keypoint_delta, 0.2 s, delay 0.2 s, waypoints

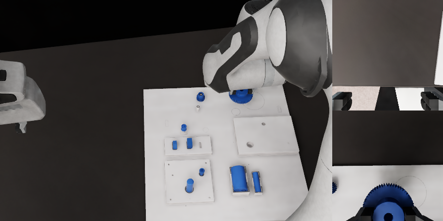R 195 900 670, 0 100 0, 100 0 4, 33. L -304 655 399, 0 100 -2, 99 0 16, 78. Camera 963, 0 83 56, 100 0 0

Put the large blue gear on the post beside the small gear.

R447492487506499499493500499
